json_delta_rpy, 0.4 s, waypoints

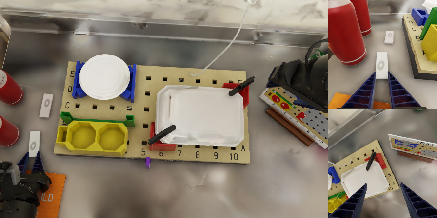R 426 -254 241, 32 11 -94, -39 -89 -24, 71. L 302 346 9, 92 11 -38, 12 -99 0, 26. Camera 149 13 857, 34 -2 -94, 5 -100 3

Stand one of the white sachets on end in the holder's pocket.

{"right": {"position": {"x": 0.0, "y": -0.2, "z": 0.0}, "rotation": {"roll": 0.0, "pitch": 0.0, "yaw": 0.1}}, "left": {"position": {"x": 28.4, "y": -0.1, "z": 45.2}, "rotation": {"roll": -14.1, "pitch": 2.9, "yaw": 5.4}, "grip": 0.00}}
